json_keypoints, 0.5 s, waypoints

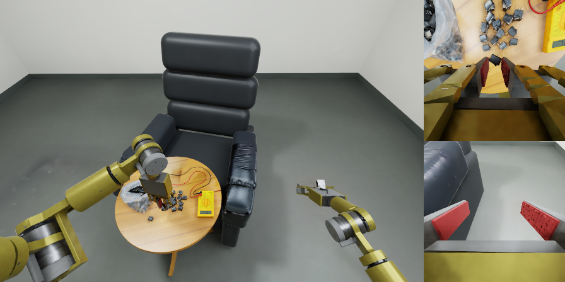R 571 -430 56, 75 -3 -66, -2 -100 1, 83. L 459 197 88, 0 1 -100, -21 -98 -1, 22. Base. Camera 61 0 839, 71 0 -70, 0 -100 0
{"right": {"points": [480.7, -427.1, 134.8, 572.0, -378.8, 55.0, 569.6, -481.7, 56.3]}, "left": {"points": [458.9, 196.5, 208.1, 454.4, 176.7, 88.0, 463.2, 217.9, 88.2]}, "base": [0.0, 0.0, 0.000]}

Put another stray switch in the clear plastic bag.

{"right": {"points": [480.9, -427.1, 135.0, 572.0, -378.7, 55.0, 569.7, -481.6, 56.4]}, "left": {"points": [539.2, 284.1, 218.3, 544.3, 266.8, 98.2, 537.3, 303.7, 98.5]}}
